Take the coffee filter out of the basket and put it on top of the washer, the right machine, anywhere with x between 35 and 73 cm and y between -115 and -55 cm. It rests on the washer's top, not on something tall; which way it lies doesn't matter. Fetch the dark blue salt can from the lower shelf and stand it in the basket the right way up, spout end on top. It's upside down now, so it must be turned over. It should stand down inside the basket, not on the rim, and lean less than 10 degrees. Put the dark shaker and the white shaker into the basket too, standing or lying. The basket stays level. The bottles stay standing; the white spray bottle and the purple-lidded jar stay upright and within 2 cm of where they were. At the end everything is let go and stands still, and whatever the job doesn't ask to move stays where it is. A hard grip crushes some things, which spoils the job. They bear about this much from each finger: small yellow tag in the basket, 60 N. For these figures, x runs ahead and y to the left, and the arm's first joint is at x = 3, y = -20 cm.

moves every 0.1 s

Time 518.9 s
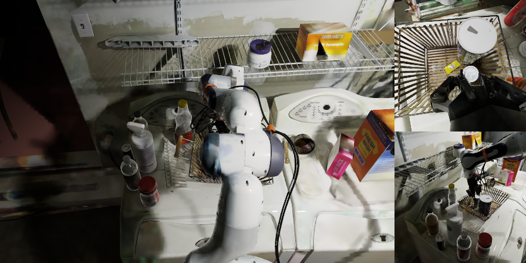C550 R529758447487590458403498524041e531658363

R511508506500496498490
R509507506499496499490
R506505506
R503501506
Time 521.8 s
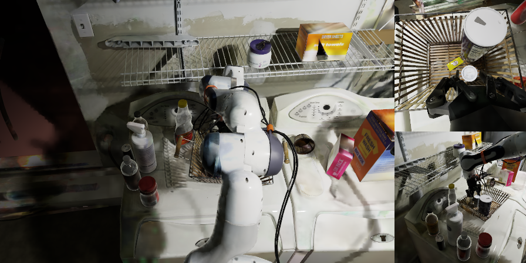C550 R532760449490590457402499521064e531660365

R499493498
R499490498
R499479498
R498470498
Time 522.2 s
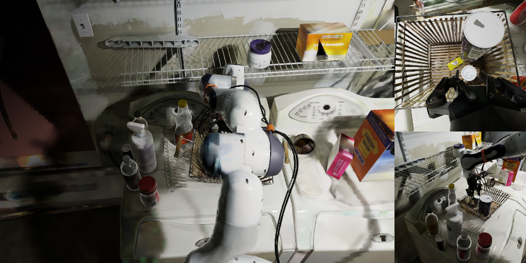C550 R532758449491590458402499520064e531659364

R493456495499502499500
R487445495500503499500
R475439493501506497500
R465437491503508497500
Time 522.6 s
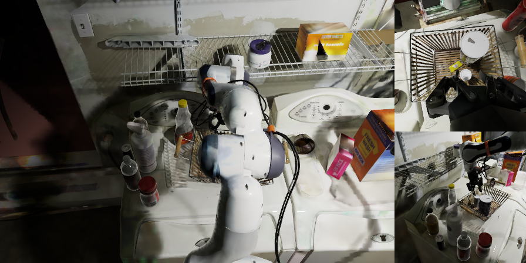C550 R531746447492591459403501523064e530655360

R452440487504511496500
R444443483505513495500
R440447478505514495500
R439450475505515494500
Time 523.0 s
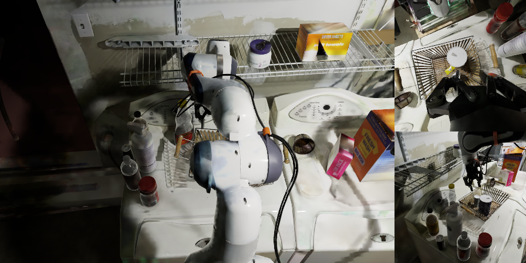C550 R517728445494594466406506534064e525648350

R439451474505515494500
R440452474505515495500
R440453474505515495500
R440454475505515495500
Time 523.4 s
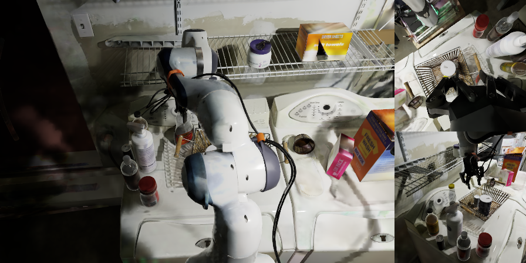C550 R499714439497597474413510548064e520643340

R439455475505515495500
R438455476504515494500
R438455477504515494500
R439454479505515493500
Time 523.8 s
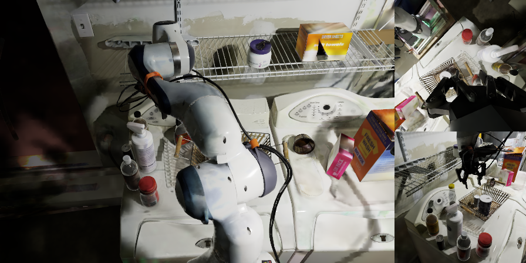C550 R481701431500598481422512561064e517640332

R440453482505515493500
R442452485506514492500
R448460490505513491500
R452469496505512491500
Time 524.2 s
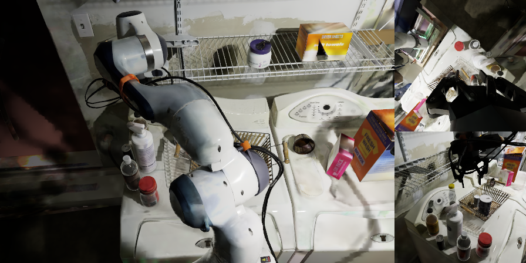C550 R460686422505599488434512574064e513640330

R462480503503510493500
R462497512503511493500
R460509519503512493500
R467512519502510494500
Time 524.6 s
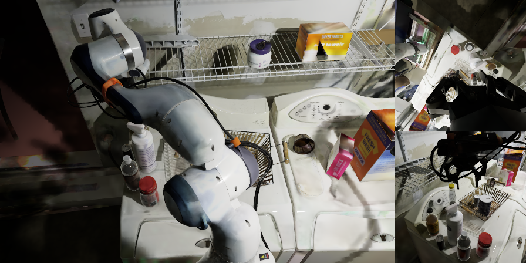C550 R450684421510599493444512582064e509642333

R467521522502509494500
R469526525502509495500
R469531527503509495500
R467535528504510495500
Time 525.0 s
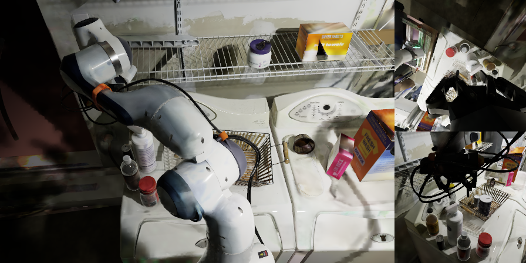C550 R442692425515599494452512587064e505645339

R466537529504510494500
R466538528504510494500
R473527524503507496500
R473528525503507496500
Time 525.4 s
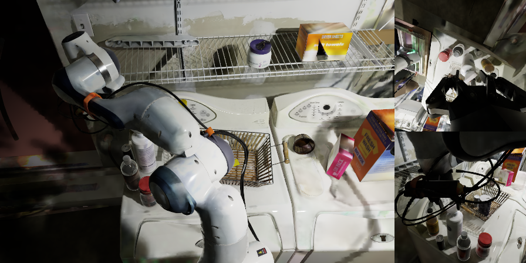C550 R434703429520598496460511591064e499649345

R474528526504508496500
R471532528504509496500
R475527524503508496500
R474531525503508496500
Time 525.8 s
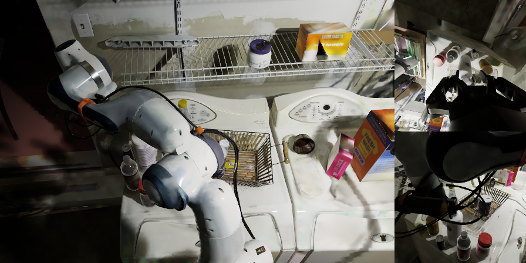C550 R428711433523597498467509594064e494655350

R473533526504509495500
R471537527505510495500
R476529523504508496500
R480534522504508496500
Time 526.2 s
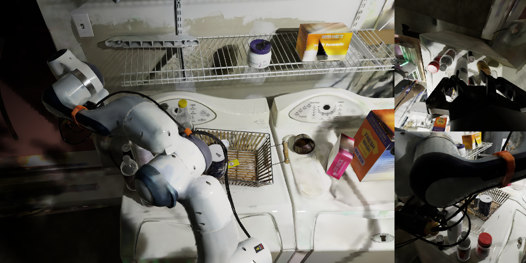C550 R422720438527596500474507596064e487662354

R484537522504509495500
R487539522504510495500
R491544520505510494500
R495546518505510494500
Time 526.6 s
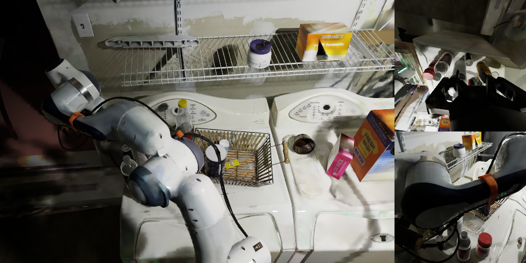C550 R420729441530595501482505598064e483667357

R499543516505509494500
R501532513504507495500
R504526510504506496500
R506522507503505496500
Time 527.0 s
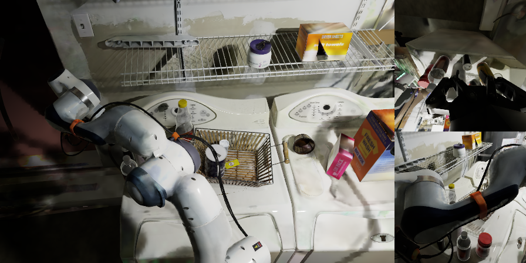C550 R419739443534594501489503599064e481671359

R507520505503505496500
R507519505503504496500
R507517505503503497500
R506515504502503497500
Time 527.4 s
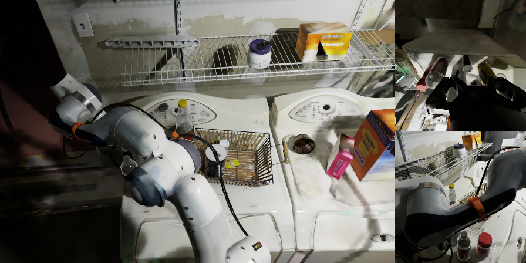C550 R421744444535593501493501600064e481672359

R507514503502503497500
R507513503502503497500
R507512503502502497500
R506509503502502497500
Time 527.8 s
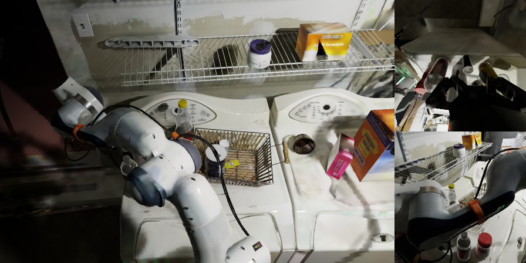C550 R422747444536593501495500600064e481672360

R506506503502501497500
R505504503502501497500
R504503503
R504503503
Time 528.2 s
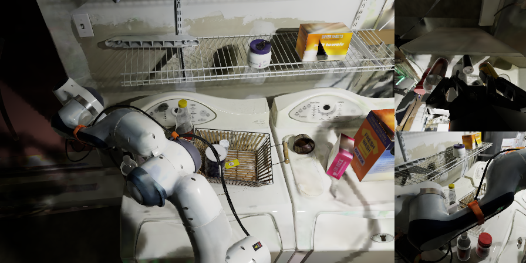C550 R422748444537593501496500600064e481672360

R503502503
R503503502
R501502501
R500502501
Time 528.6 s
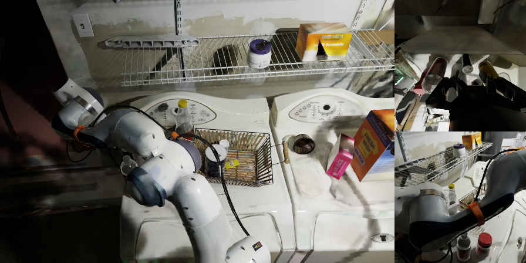C550 R423748444539592503496499600064e481672360

hold
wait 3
R500504501
R501506501
R504513501
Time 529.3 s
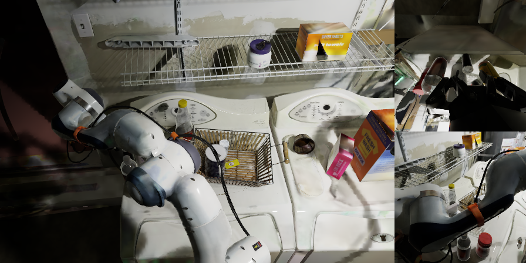C550 R423749444539592503496499600064e481672360

R506519502
R508526502500500500500
R510528502
R509524502
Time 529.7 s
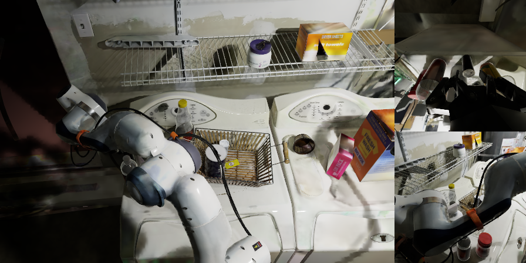C550 R425756445541591503496499600064e481672360

R509520502
R508516502
R507513501
R506510501
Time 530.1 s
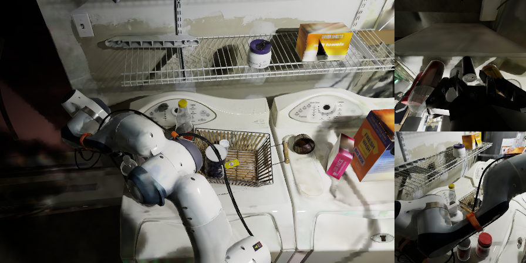C550 R427761445541591502496499600064e481672361

R505507500
R505506500
R505506500
R506506501
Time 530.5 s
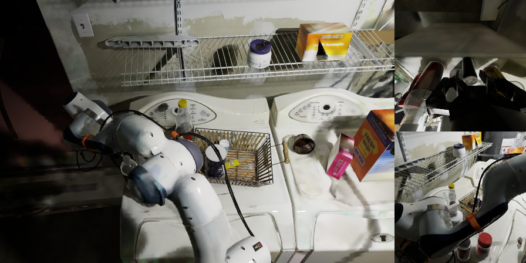C550 R428763445541591502496499600064e482672361

R505504501
R505502500
R504500500
R503499500
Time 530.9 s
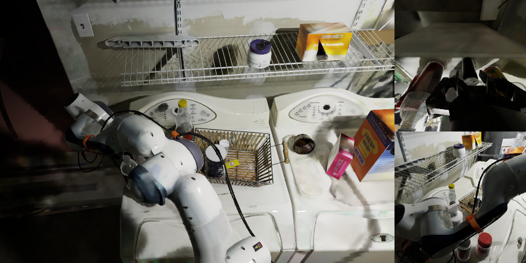C550 R429765445541591502496499600064e482672361

R502498500
R502498500
R503498499
R502497498
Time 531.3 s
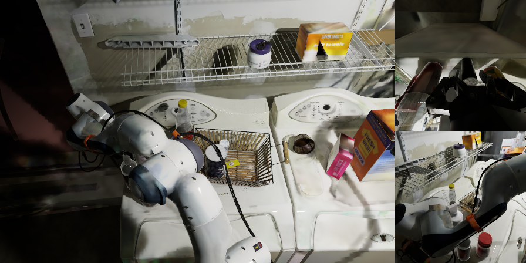C550 R429765446540592503497499600064e482672361

R502497497
R500497497
R500498497
hold
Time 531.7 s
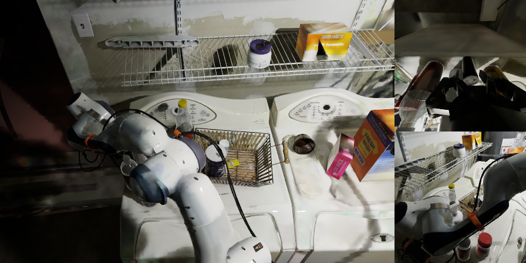C550 R430764445539592502496499600064e483671361

hold
hold
R500501502
R499501502
R499501502
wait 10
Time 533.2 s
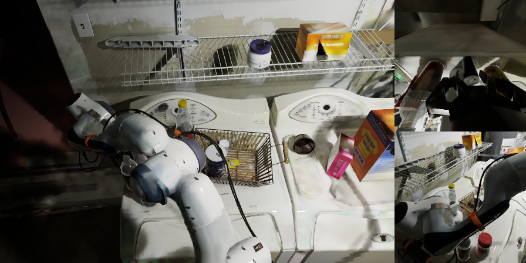C550 R430764445539592502496499600064e484670361

R499500501500500499460
R499500501500500499460
R499500501500500499460
R499501501500500499460
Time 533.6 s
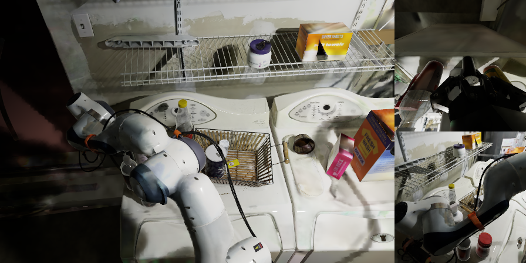C550 R430764445539592503496499600041e483670361

R499501500500500499460
R499501500500500499460
R500501499500500499460
hold
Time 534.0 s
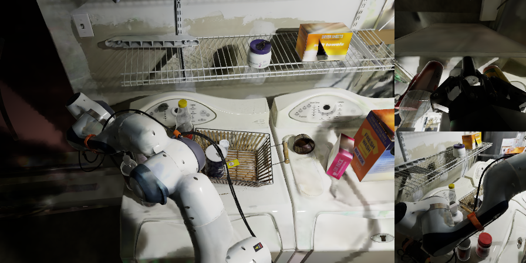C550 R430764445540592503496499600041e483671361

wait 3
R499496499500499500490
R497491499
R493478499500496500490
R490465500500494500490
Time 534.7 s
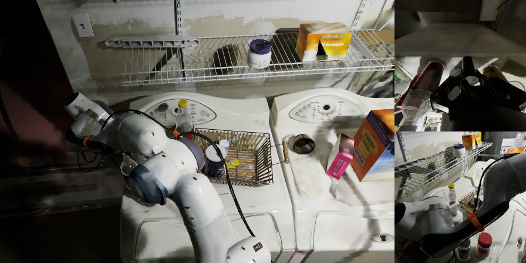C550 R428762445540591503496498600041e482671360

R486446500499490500490
R483432500499487500490
R481421500499485500490
R480416499499484501490
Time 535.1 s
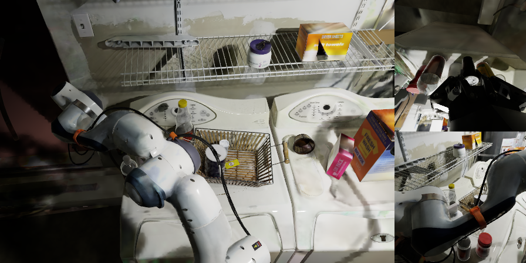C550 R423749446540591507488498599041e480671359

R485417501499483501490
R491420504499483501490
R505429512499483500490
R516436519499483500490
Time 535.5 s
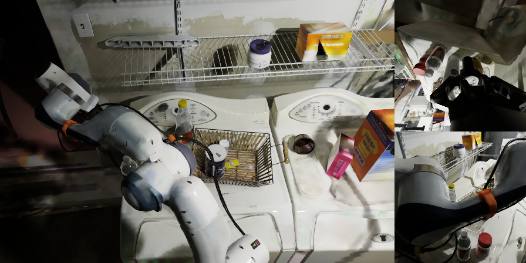C550 R419724447539591513472498596041e478671357

R527449524498485500490
R534459526498486500490
R539465527498487500490
R531474518498490500490
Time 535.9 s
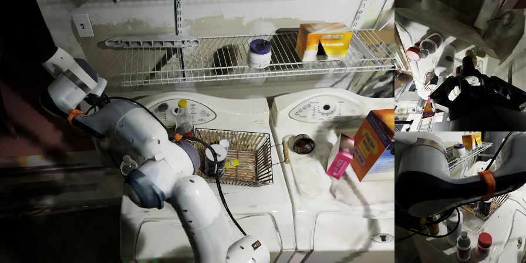C550 R427714455538591517462499593041e480670358

R531474518499490501490
R531473518500489501490
R535471521500488501490
R532475516500489500490
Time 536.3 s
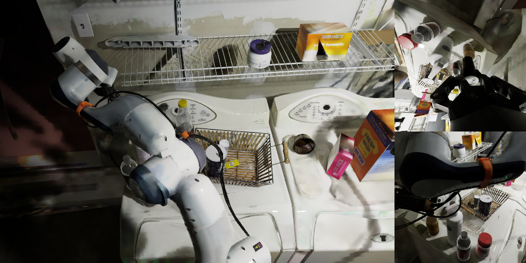C550 R433710461536591519457499590041e484669359

R535474516500489500490
R536474516499488500490
R539473519499487500490
R533477514500489500490
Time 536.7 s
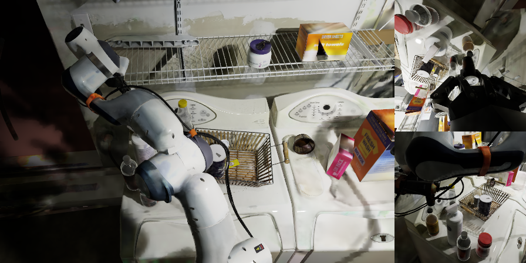C550 R442704467534592521450499587041e488666360

R536477513500489500490
R538477512500489500490
R542476511499488500490
R548478507499487500490
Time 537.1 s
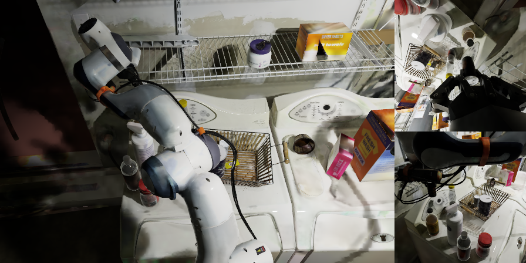C550 R451699473533591524444498583041e492664361

R552481502499486500490
R551485496499487500490
R552490486498487501490
R551494478498487501490
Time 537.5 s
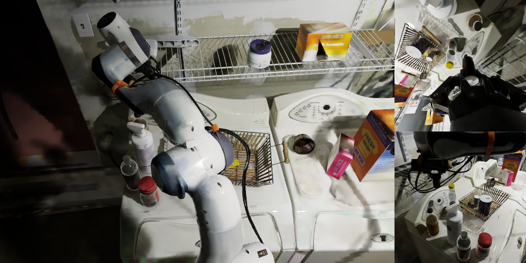C550 R465695479532591528437499577041e500658358

R552498472498487502490
R539500471498490503490
R540501469498490503490
R541502468498489503490
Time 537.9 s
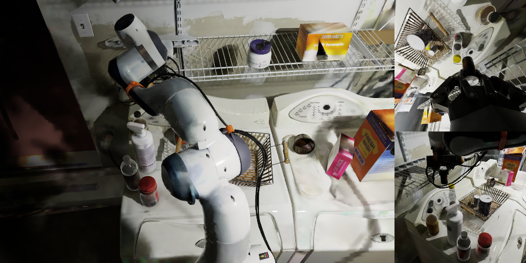C550 R479694476530590530430500571041e508649348

R546503469498488503490
R539502471498490503490
R541502470498490504490
R541502470499490504490
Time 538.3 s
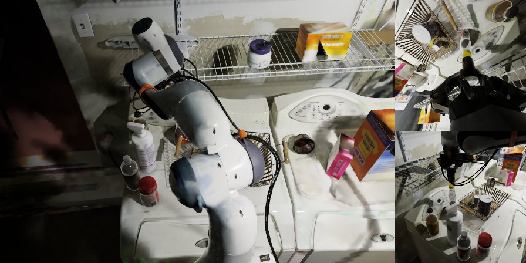C550 R491695473529591531425501566041e514644340

R544502470499489504490
R536502472499491504490
R537503470500490504490
R538504470500489504490
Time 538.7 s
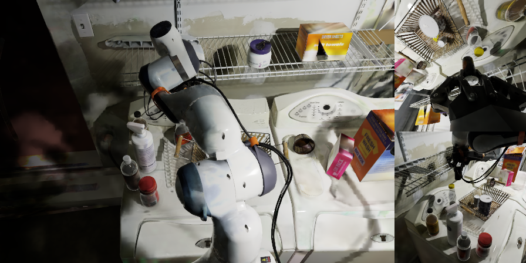C550 R502695470526591532420502560041e518640333

R543505469500488504490
R535504471500491504490
R535506471500491504490
R534509470501490504490
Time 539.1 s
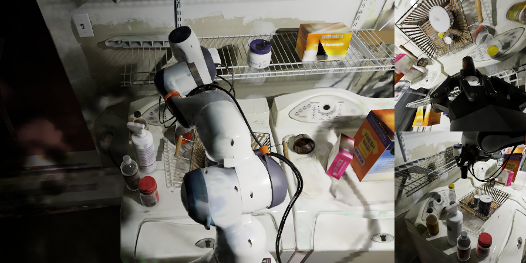C550 R513697466525591533417502555041e521638327

R538512469501488504490
R531509472501491504490
R532511470501491504490
R531513470501490504490
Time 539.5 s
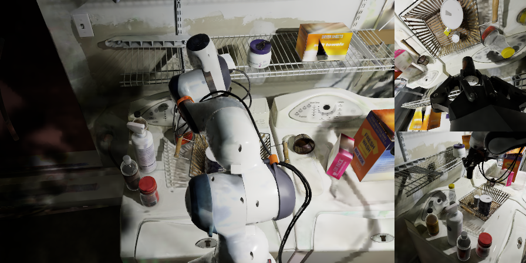C550 R525701463522591534412503548041e523637321

R534517469501489505490
R528513472501491505490
R529514471502491504490
R530514471502490504490
